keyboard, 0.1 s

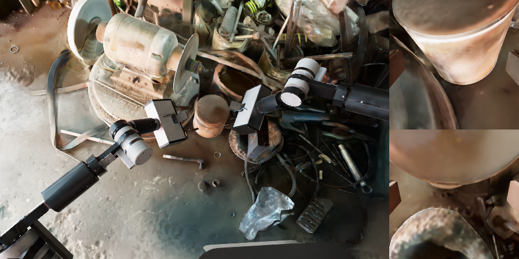R 168 811 380, -33 91 24, 36 -11 93, 74. L 26 818 371, 64 65 41, 39 19 -90, 74. Camera 950, 5 93 38, 100 -5 0

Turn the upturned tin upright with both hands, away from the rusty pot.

R> f2 x1 L> f1 x1
